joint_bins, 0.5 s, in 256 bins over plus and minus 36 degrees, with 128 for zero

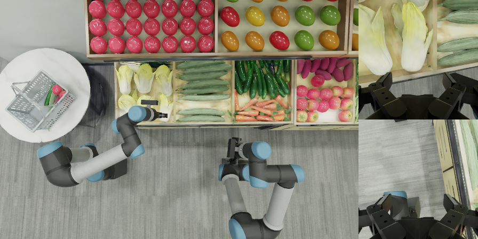R joints -180 -128 92 -52 -75 -80, 147 -323 489, -3 26 -96, 98 -16 -8, 85. L joints -244 -89 88 -105 -91 -59, 365 76 401, 12 -27 -95, -10 -96 26, 85. Camera 162 -51 1651, 14 0 -99, 0 -100 0

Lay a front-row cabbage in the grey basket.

128 128 128 128 128 128 255 129 126 140 112 127 138 254
